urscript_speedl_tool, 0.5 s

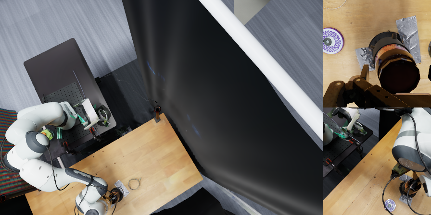R -342 1406 -310, 2 100 2, 89 -3 46, 88. Camera 1539, 0 98 22, 100 0 0

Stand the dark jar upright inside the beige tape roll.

speedl(in_tool([0.001, -0.001, 0.003, 0.00, 0.00, 0.00]), a=5)
rq_move(1)
